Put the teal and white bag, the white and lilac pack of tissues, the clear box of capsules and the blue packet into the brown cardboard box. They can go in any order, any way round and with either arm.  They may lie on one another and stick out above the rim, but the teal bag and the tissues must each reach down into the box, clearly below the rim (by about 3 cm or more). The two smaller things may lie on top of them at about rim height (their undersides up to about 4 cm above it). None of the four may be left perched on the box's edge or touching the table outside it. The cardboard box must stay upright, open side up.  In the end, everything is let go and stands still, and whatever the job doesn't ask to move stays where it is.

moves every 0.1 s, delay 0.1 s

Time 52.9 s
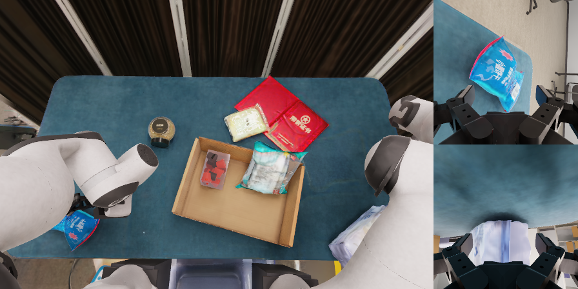C568 R649704279462554425589499454085e597599272 L402694268429561465438422490085e437552231

hold
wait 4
L499506500
L499514500
L497521499
L497528498
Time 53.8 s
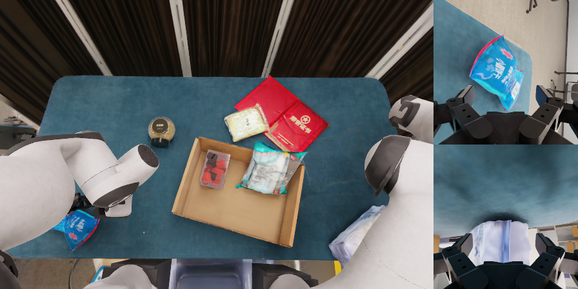C568 R649704279462554425589499454085e597599272 L401695269428561466438422490085e437552233

L494529496498499499500
L491528495498498498500
L488522495498498498500
L485517494
L484513494
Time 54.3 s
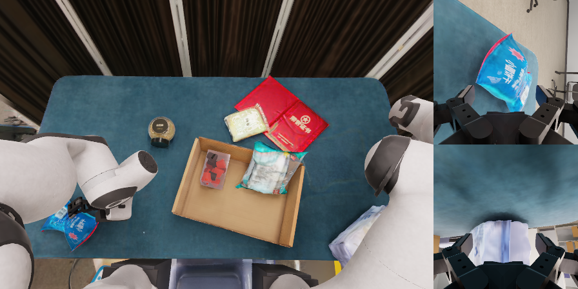C568 R649704279462554425589499454085e597599272 L398703267429561465438422491085e434555241

L483510493
L484509492
L485509491
L491509492
L496508493
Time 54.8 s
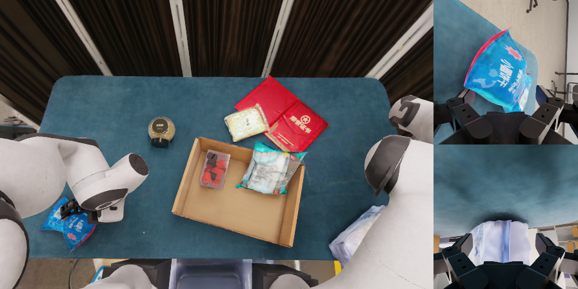C568 R649704279462554425589499454085e597599272 L392704265429561465438422490085e432555243

L499506494500499499460
L501505495500500499460
L501504496500500499460
L501502496500500499460
L500501497500500499460
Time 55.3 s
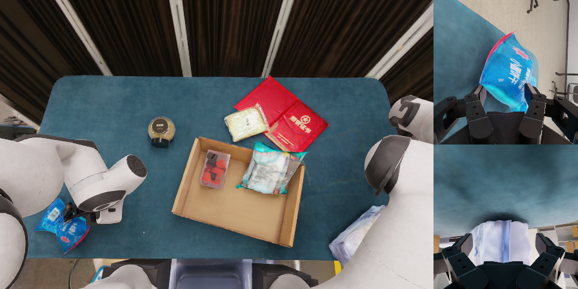C568 R649704279462554425589499454085e597599272 L392705264429561465438422490041e431556244

L501499499500500499460
L501500499500500499463
L501500499500500499463
L501500499500500499463
hold
hold
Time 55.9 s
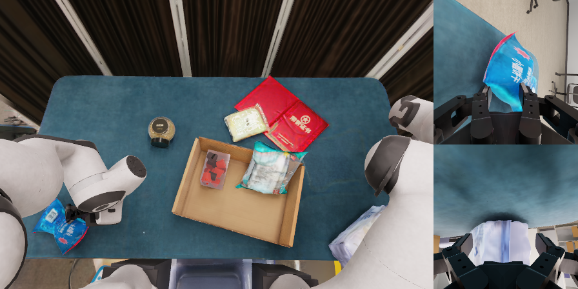C568 R649704279462554425589499454085e597599272 L391705264429561465438422490038e431556244

hold
hold
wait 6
L501493499
L501487499
L501472499
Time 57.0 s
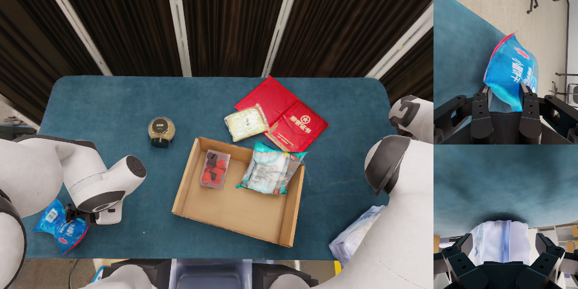C568 R649704279462554425589499454085e597599272 L391705264429561465438422490037e432555242

L502457499
L502446498500500499465
L501439498500500500469
L501443496500501500475
L502450495500501500488
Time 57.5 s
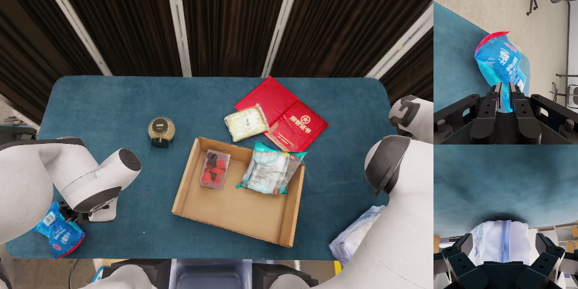C568 R649704279462554425589499454085e597599272 L391692265430562464437423490001e435551229

L504465494
L500500500500500500500
L500500500
L501503500
hold
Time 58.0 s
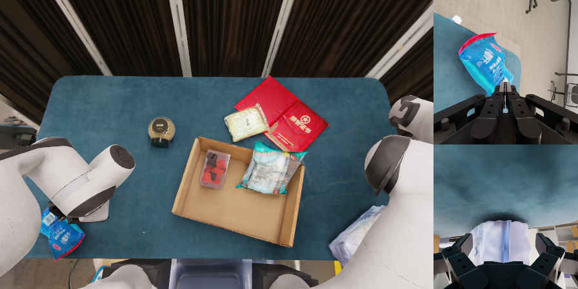C568 R649704279462554425589499454085e597599272 L390687265430562465437423489002e437550218

L500500502
L500499502
L500499502
L499501500502495502540
L498503497503490503540
L497505493505482505540
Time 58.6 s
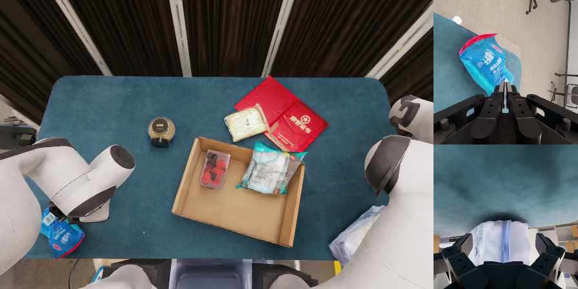C568 R649704279462554425589499454085e597599272 L390687265430562465438423486015e437550220

L496508488506475506540
L497510486506471506540
L497511486506470506540
L498511488505473505536
L499510490504475505525
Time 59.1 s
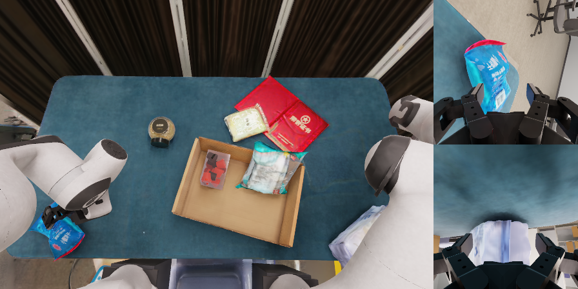C568 R649704279462554425589499454085e597599272 L388691260438562451452421461071e434551226

L500509492503480504514
L501508494502484503500
L502505496501489502500
L503502498500493501500
L504500499499496500500
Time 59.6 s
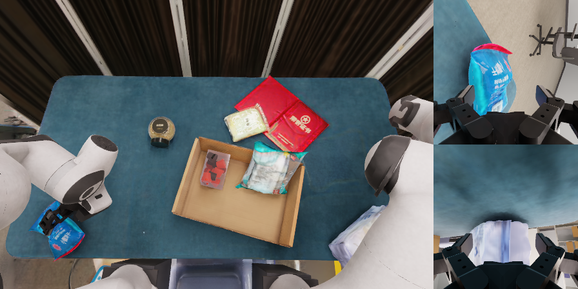C568 R649704279462554425589499454085e597599272 L387694258445562444463421451085e431552233

L504499499499497500500
L504498499499497499500
L504498499499497500500
L503498500
L502498500
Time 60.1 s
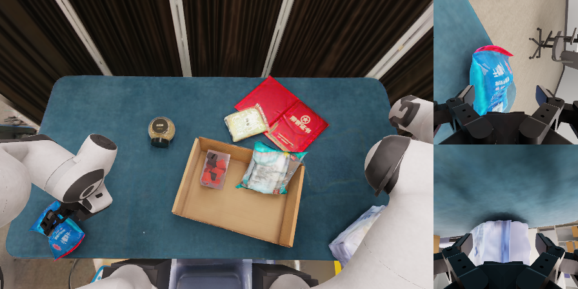C568 R649704279462554425589499454085e597599272 L388694258446561442464421450085e431552233

L502499500
hold
hold
hold
hold
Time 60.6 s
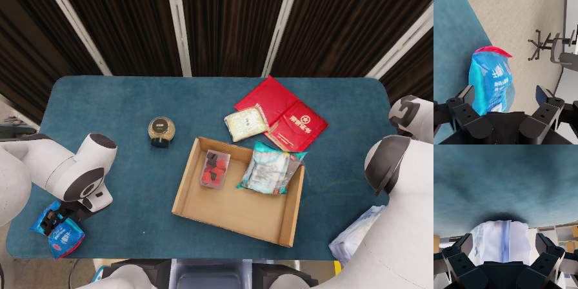C568 R649704279462554425589499454085e597599272 L388694258447561441464421450085e431552234

hold
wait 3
L500508500500501499500
L500516500
L500524499500502499500
L499531499500503499500
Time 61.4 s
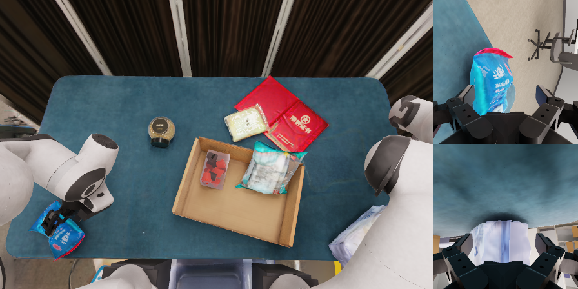C568 R649704279462554425589499454085e597599272 L389695257447561441463421451085e430553236

L494530497501503499500
L490528494501503500500
L485521491
L483515490
L482511489503501500500
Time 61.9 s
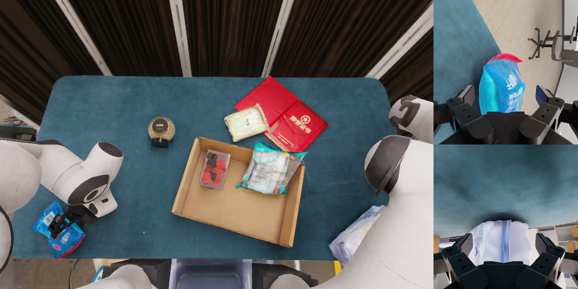C568 R649704279462554425589499454085e597599272 L387703255446560441462420454085e427556243

L483509489503501500500
L487508491504500500500
L493507493504500499500
L496506495504501499460
L498504497503502500460
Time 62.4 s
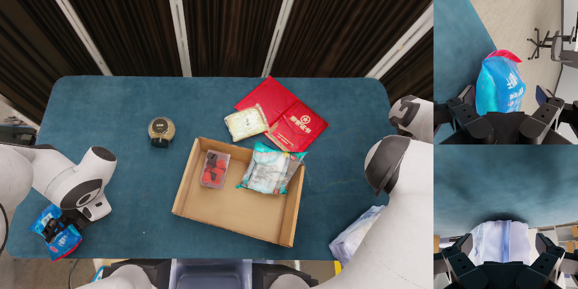C568 R649704279462554425589499454085e597599272 L383704253446560440462420454083e425556244

L498503497503502500460
L498502497503501500460
L498501497503501500460
L498501497503501500460
L499495497504502499472
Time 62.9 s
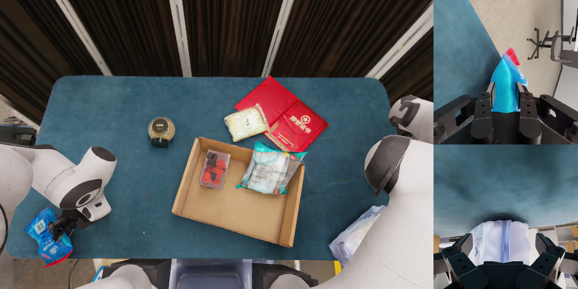C568 R649704279462554425589499454085e597599272 L383704253446559440463419454014e425556244

L500491497504502499487
L500476497503502499500
L500460497503502499500
L500449497503501499500
L501443497504502499499
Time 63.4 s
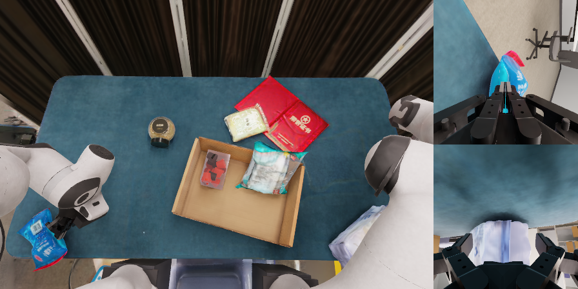C568 R649704279462554425589499454085e597599272 L382698253446559439463419454002e427554238

L503448496505502499499
L504456494504503499499
L505471493503503499499
L505483492503503499499
L504493493502502499499
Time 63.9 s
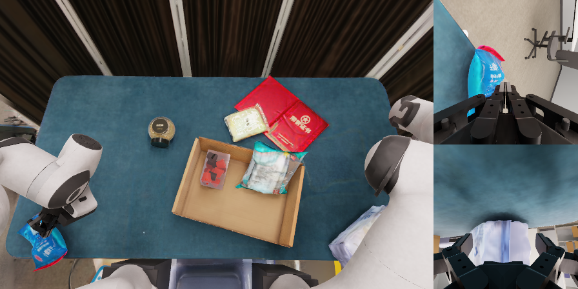C568 R649704279462554425589499454085e597599272 L382684254446561441463420452002e433550222

L504497493
L503498494
L503497495
L503497496
L502497498
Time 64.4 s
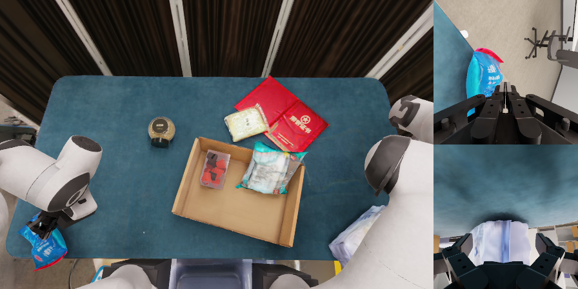C568 R649704279462554425589499454085e597599272 L383684252446561441462420453002e434550218

L501497499
hold
hold
hold
L500502501
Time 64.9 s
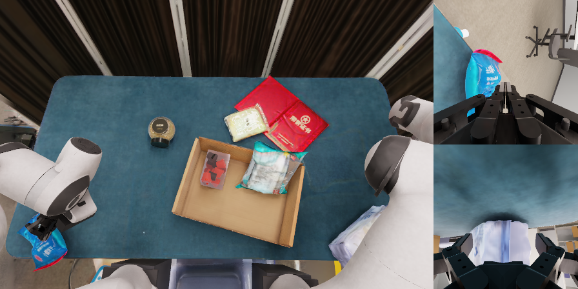C568 R649704279462554425589499454085e597599272 L383682252445562443461421452002e435550215

L500503501
L499503501
L499503501
L499502500
L499502500
L494503497503495500540
L489504495507489499540
L480505491515480499540
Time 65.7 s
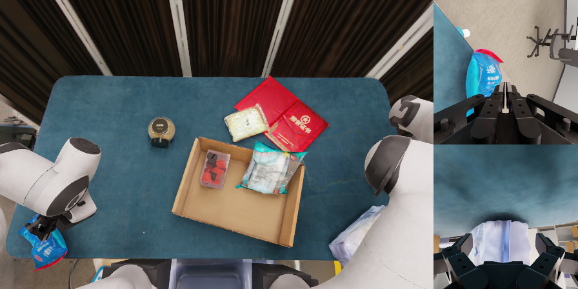C568 R649704279462554425589499454085e597599272 L382683252447563443462423450015e435550214

L472504488521472499540
L467502486525467499540
L464500486527465499540
L465498486528464500536
L466498487528464500525
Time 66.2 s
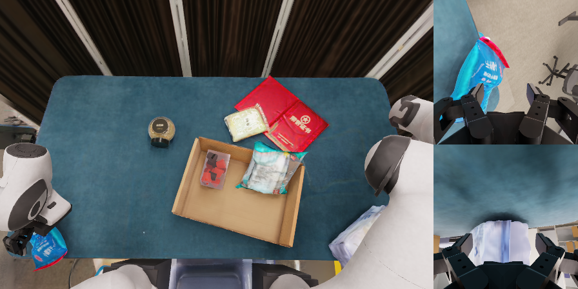C568 R649704279462554425589499454085e597599272 L371687246471580447483442420072e433550210

L467499487528464500513
L467500487528464500500
L468502488526465500500
L468504488525465500500
L470507489524467499500
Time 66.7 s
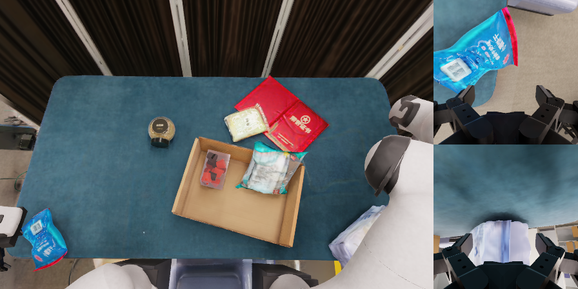C568 R649704279462554425589499454085e597599272 L359688241492595471523473406085e432550203

L470510489523469499500
L471517489520473498500
L472523488517476498500
L479538490510483498500
L484550493504488499500
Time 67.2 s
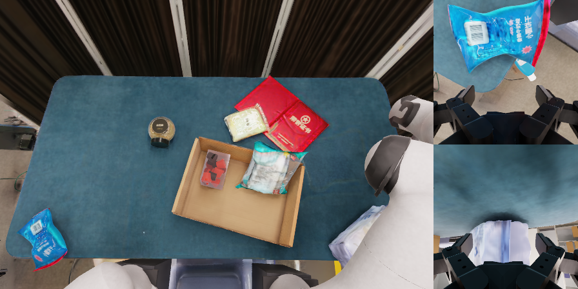C568 R649704279462554425589499454085e597599272 L350692238499600501555501417085e427551205

L491559497499494499500
L496565498495499499500
L500559498492500500500
L502551499492500500500e460524579
L507535506492499501500
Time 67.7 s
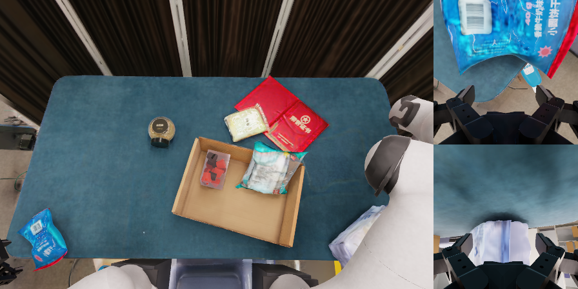C568 R649704279462554425589499454085e597599272 L351710238500600504561503421085e414554224

L510521510494497501500
L516509515496494502500
L522503521498490502500
L528501523498486502500
L531500521498483502500
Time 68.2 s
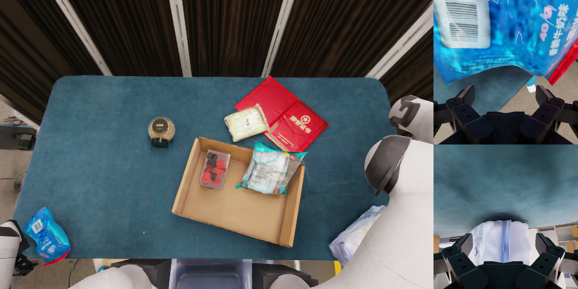C568 R649704279462554425589499454085e597599272 L356716243498600498567499425085e411557237

L529499518498482502500
L526498516498482503500
L524497516498481502500
L522497517498481502500
L522497518498482502500
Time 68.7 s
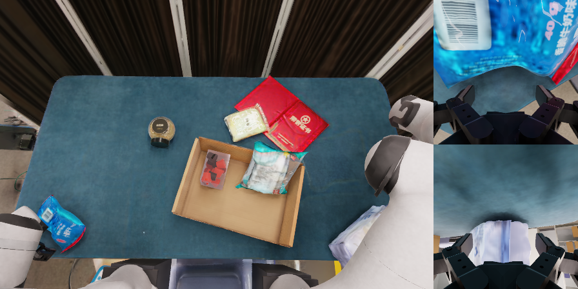C568 R649704279462554425589499454085e597599272 L365716248496600493582500443085e417557241

L522498519498482501500
L521499519498482501500
L520500518497482500500
L519501518496482500500
L517501518495482500500
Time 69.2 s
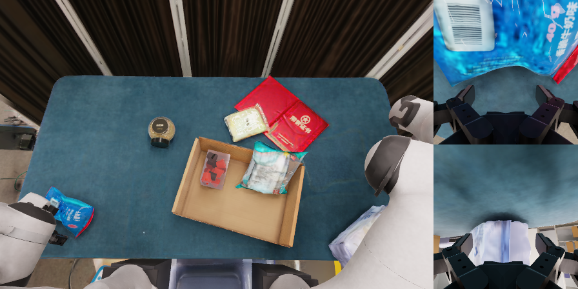C568 R649704279462554425589499454085e597599272 L372715256496600492593501462085e425556244

L513502516495483500500
L509502515495484501500
L503490507495489501500e531502509
L498479500496493501500e538497495
L496460497497496501500
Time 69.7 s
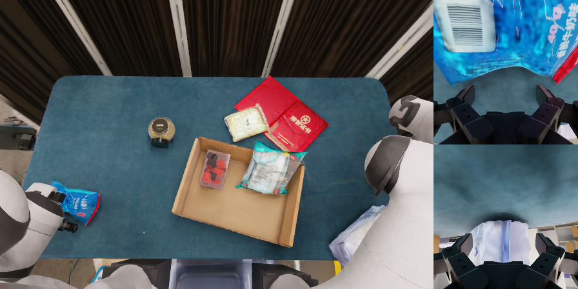C568 R649704279462554425589499454085e597599272 L376714260498599489598499478085e433556245

L497445498498498501500e592501478
L500438499497499501500e606508478
L501431500497500502500e617517480
L499440503498502504500e602519485
L496453506499503506500
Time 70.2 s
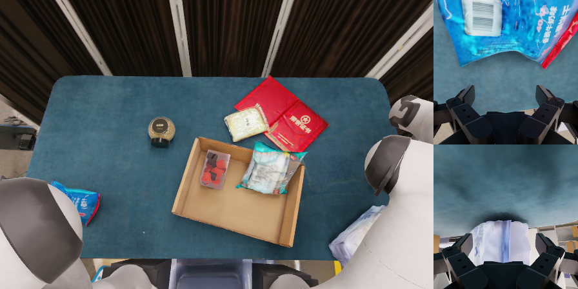C568 R649704279462554425589499454085e597599272 L376700259503599488598495482085e450556241

L497471505499502506500
L500487500
L503495498
L505499498
L505499499
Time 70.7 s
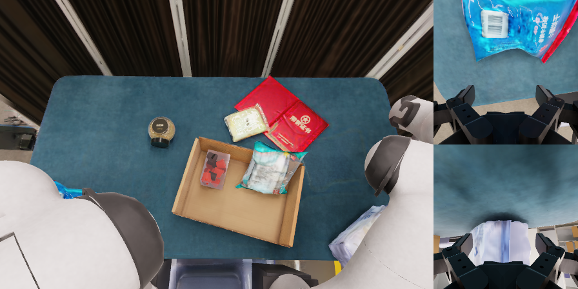C568 R649704279462554425589499454085e597599272 L375693260496599486598501480085e465560239

L504499499
L503498501
L502499501
L502499501
hold
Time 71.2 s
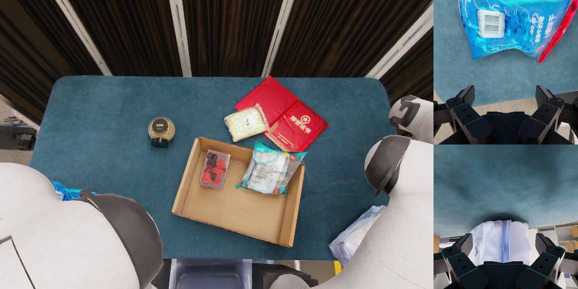C568 R649704279462554425589499454085e597599272 L376693260498599487598500480085e466559238

hold
hold
L498499499
L498499499
L498499499
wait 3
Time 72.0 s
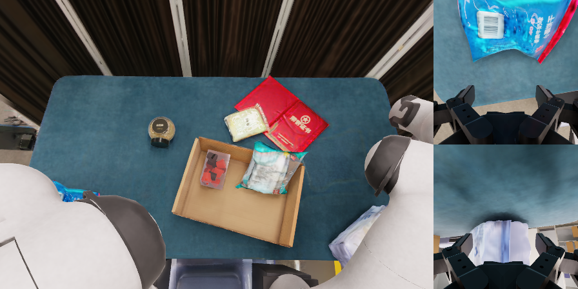C568 R649704279462554425589499454085e597599272 L376693260497599487598500480085e466560238

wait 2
L504499502496507499500
L507498505492514499500
L511496509488522500500
L513494514485528501500
L515492517482533502500
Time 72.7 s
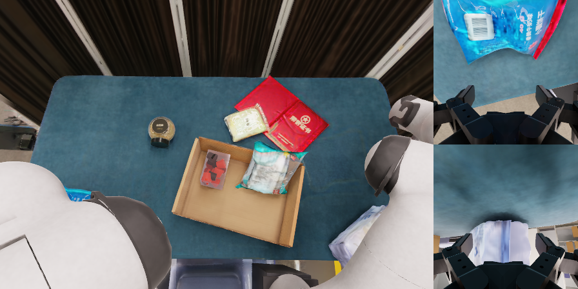C568 R649704279462554425589499454085e597599272 L379693261496598480594496465085e469561238

L516491518481536502500
L516491518480538502500
L515491517479539502500e530517497
L515492517479539502500e529517496
L515492518479539502500
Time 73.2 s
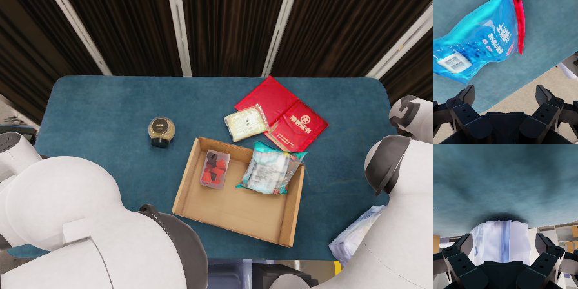C568 R649704279462554425589499454085e597599272 L386691266483591462569484430085e478565236

L514492518479539502500
L515492519479539502500
L515493520480539501500
L516494521480540501500
L516495522480540501500
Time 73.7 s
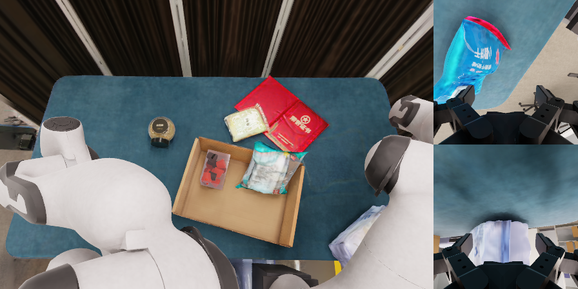C568 R649704279462554425589499454085e597599272 L392689271462580454531464412085e485569232

L517496522479540501500
L517497523479540501500
L517498523480540501500
L516501523481538501500
L515503523482537501500
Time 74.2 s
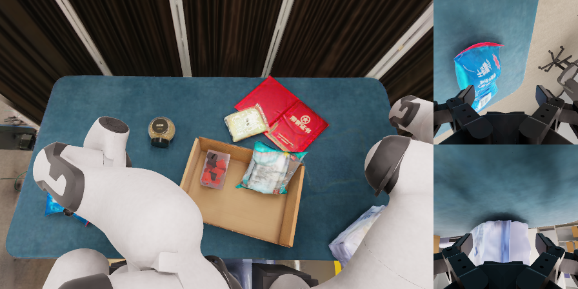C568 R649704279462554425589499454085e597599272 L398689276441569458490442419085e489571227

L513507523485534501500
L511509521487530500500
L509513518490525500500
L506515514492521500500
L504512511495515500500
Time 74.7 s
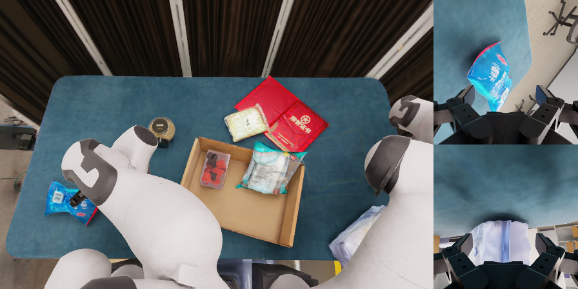C568 R649704279462554425589499454085e597599272 L402691280429562467467429437085e492573225

L501509510497510500500
L500505510499507500500
L500504511500506499500
L501504512500505499500
L501504511500505499500
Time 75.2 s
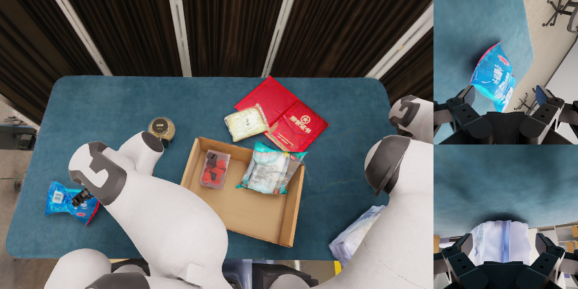C568 R649704279462554425589499454085e597599272 L402693281427561470465428441085e493574225

L502504509500504499500
L502503506
L503502504
L503501503
L503500502
